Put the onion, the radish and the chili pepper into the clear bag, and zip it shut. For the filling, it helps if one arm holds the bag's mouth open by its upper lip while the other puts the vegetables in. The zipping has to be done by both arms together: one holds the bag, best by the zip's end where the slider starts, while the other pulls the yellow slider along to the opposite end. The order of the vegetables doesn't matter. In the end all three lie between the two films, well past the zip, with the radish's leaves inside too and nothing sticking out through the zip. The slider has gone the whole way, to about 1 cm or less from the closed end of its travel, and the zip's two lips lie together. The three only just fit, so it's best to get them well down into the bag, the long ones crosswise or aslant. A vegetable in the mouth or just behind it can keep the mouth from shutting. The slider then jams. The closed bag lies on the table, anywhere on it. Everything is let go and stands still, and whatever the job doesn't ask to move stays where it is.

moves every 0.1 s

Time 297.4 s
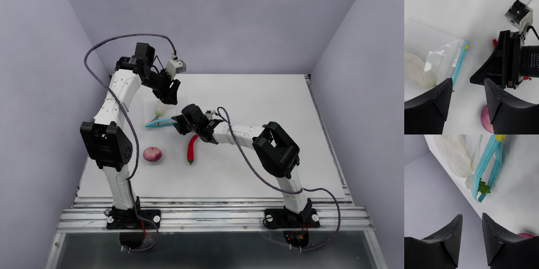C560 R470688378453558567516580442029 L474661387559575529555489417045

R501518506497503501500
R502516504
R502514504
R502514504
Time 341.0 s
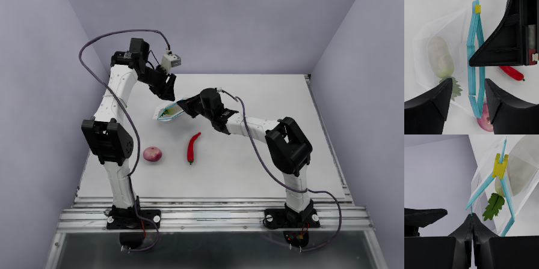C560 R476669389439533572520594473001 L471659389562574527558481421045

L500504501
hold
L500498499
L500498499
L500498499
L500498499
L500498499
L500498499
L500498499
hold
L500498499
L501506499500501500495
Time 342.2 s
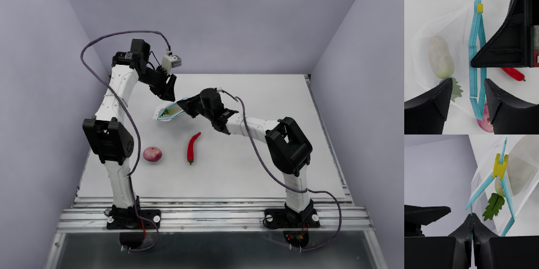C560 R476669389439533572520594473001 L471660389561574527558481421045

L502513498500501500495
L502512498500501500495
L503508499502500500495
L503499501506500499495
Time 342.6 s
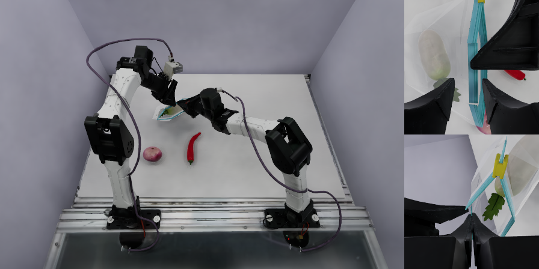C560 R476669389439533572520594473001 L472668388561576523558477422038

L502497501506500499500
L502495501506500499500
L502494501505500499500
L502496500504500499500
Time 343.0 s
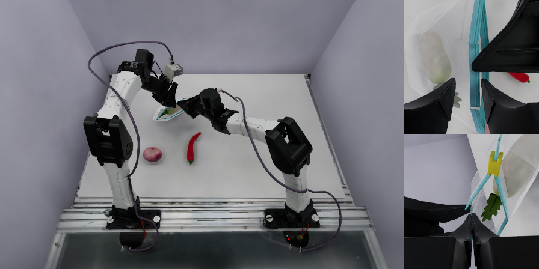C560 R476670389439534571520594473001 L472670388561575524558479421037

L503497498504500500495
R499498501 L503499497503500500495
R499497501 L504501496502500500495
R499496501 L503500496
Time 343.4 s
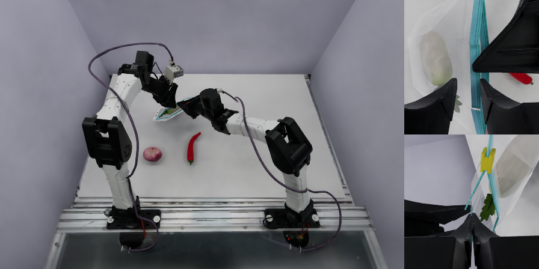C560 R477671389439535571521594472001 L472671388561575527558481421032

R499496501 L503499496
R498495502 L503499496
R498495502 L503499496500500500495
R498494501 L502499496499500500495
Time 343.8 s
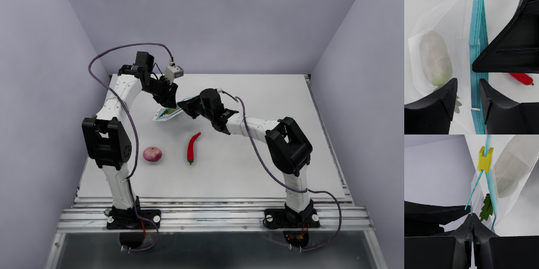C560 R477671389439535571521594472001 L472671388561574527558482420031

R498495501 L502499496499500500495
R498495501 L502499496499500499505
R498495501 L502499496
R498496501 L502500496
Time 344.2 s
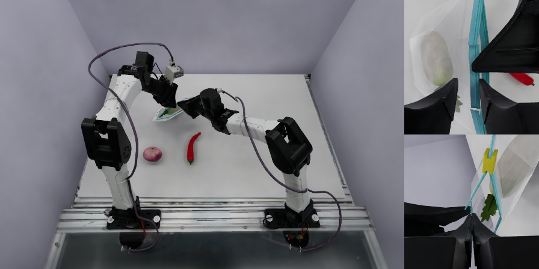C560 R477670389439535571521594472001 L472671388561574528558482420030

R499496501 L502500496
R499497501 L502501496
R499497501 L502501496
R499497501 L502501496
R499497501 L502501497
R499497501 L502501497
R499497501 L502501497
R499497501 L502501497
R499497501 L502501497
R499497501 L502501497
R499497501 L502501498
R499497501 L502501498
R499497501 L501501498
R499497501 L501501498
R499497501 L501501498
R499497501 L501501498
R500498501 L501501498
R500498501 L501501498
R499498501 L501501498
R499498500 L502500497499500500505
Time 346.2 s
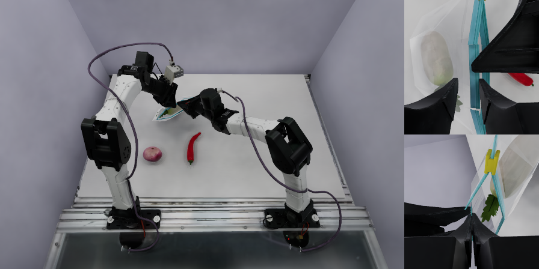C560 R477670389439534571521594472001 L472670388561574528558482421030

R499498501 L503500496
R500498501 L503500496
R500497501 L503499496
R499498501 L503500496
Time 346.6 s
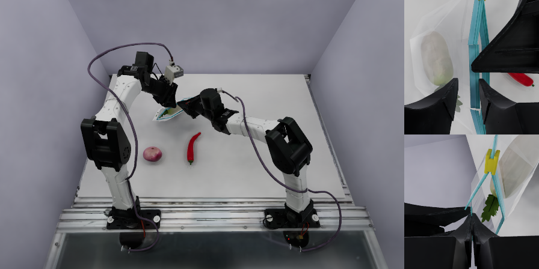C560 R477670389439534571521594473001 L472670388561574529559483421029

R499498500 L503500496
R499498500 L503500496
R499498501 L503500496
R500498501 L503500496
R500498501 L503500496
L503500496
L503500496
L503500496
L502501496
L503501496
L503501496
L503501496
L502500496
L502500497
L502499497
L502498497
L502498497
L501498497
L501499497
L502499497
L502499497
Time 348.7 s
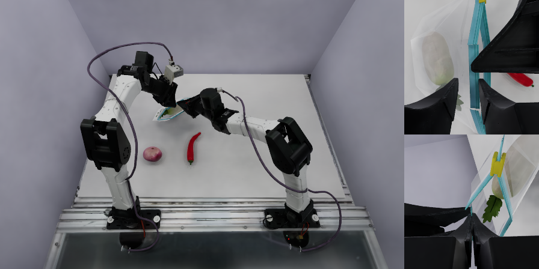C560 R477670389439534572520594473001 L472670388561574529559483421029

L502499497
L502500497
L502500497
L502501497
L502501497
L502501497
L502501497
L502501497
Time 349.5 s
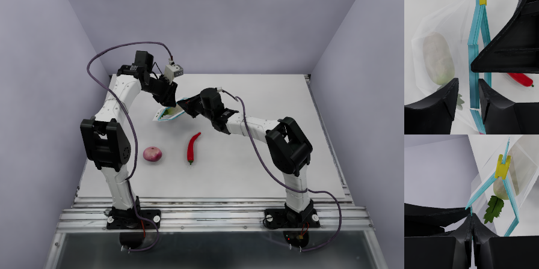C560 R476669390439533572520594473001 L472669388561574530559483421028

L502501497
L502501497
R500503499 L502502497498501500505
R501503499 L502502497
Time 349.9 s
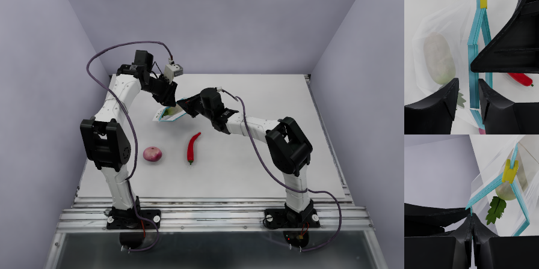C560 R476669390438533572520595474001 L472669388561574530559483421028

R501504500 L502503497
R501504500 L502503497
R501504500 L502503497
R501504499 L502503497
R501504500496500497499 L502503498495501498500
R501504500493500495499 L502503498492501496500
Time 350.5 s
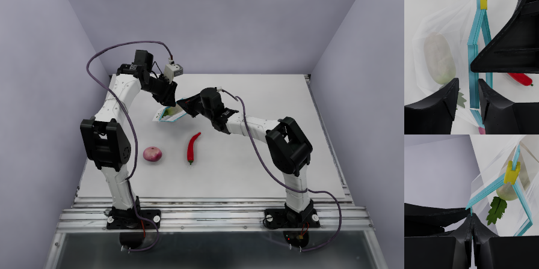C560 R476668390438533571520594473001 L472669388560574529559483421028

R502505500490500493499 L502503498490501493500
R501506498489500492499 L502504496489501491500
R501508498488500492499 L500506498488500491505
R501508498488500492499 L500506498488500490500
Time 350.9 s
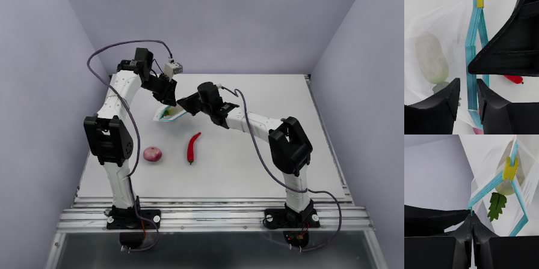C560 R476668390441544568527590466001 L473668388564573522558473423023

R501508499488500493499 L499504498488500490505
R500508499488500493499 L499504498488500490500
R500508499490500495499 L499504498491501492505
R500508499493501497499 L499504499494501494500
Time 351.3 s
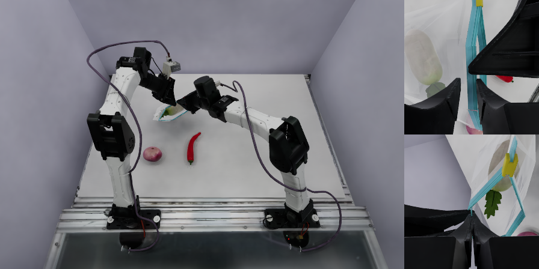C560 R476668389445553564533585458001 L473669388569571516556462426022

R501508499495501500499 L499504499496501495500
R500507500497501501499 L498503500498500496500
R499505501 L498501501499500497500
R499504501 L498501501500500497500
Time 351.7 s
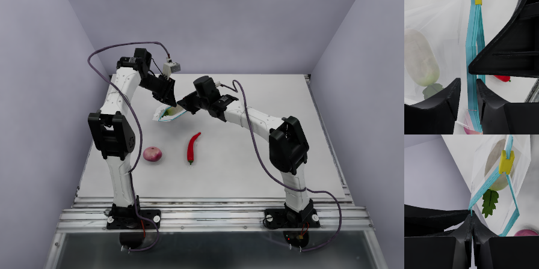C560 R477668389445555563534583456001 L474669387570570514555460427022

R499504501 L498501501500500497500
R499504501 L498501501
R500504502 L499501502
R500504502 L499502502
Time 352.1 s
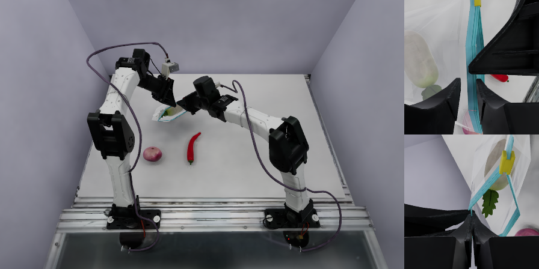C560 R476669389445555562533583455001 L473669387571569513554458428022

R501504502 L499501502
R501503502 L500501502
R501502502
R501502502
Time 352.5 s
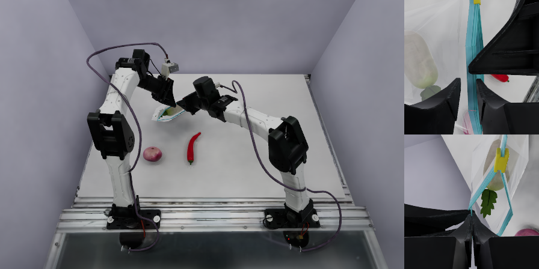C560 R476669389445555562533583455001 L473670387571569513554457428022

R501502502
R501501501
R502501501
R502501501
R502501501
R501501501
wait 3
R501501500500500499515
